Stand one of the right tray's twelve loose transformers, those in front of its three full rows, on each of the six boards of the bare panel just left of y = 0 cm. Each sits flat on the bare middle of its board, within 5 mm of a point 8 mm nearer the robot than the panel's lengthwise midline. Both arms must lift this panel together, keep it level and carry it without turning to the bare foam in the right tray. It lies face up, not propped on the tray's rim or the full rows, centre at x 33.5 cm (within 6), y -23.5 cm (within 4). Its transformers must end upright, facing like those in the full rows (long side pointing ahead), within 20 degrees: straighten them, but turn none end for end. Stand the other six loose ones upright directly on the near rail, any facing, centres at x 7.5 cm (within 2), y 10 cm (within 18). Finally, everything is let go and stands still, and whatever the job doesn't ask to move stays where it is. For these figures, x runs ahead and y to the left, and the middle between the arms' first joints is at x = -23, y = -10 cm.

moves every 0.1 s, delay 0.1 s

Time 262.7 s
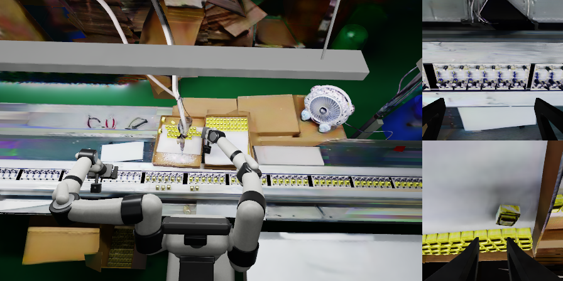C561 R508813434516586549404502530028e541732340 L375795358499600500400499502089e389698297

R488503498494507504500
R491505498497503502500
R496503498
R499501498
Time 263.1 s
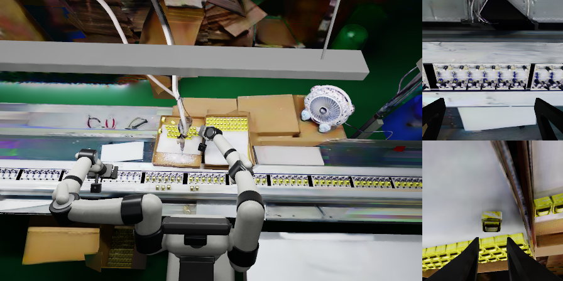C561 R505815434516590541408499539028e534731341 L375795358499600500400499502089e389698297

hold
hold
R501501499499501499509
R501502499500503499509
R499504499501502500506
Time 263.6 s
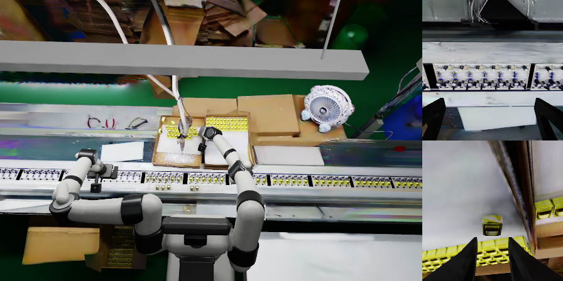C561 R505815433517590540408499540033e533732341 L375795358499600500400499502089e389698297

R500507500
R499508500
R499507500501501499500
R497503500
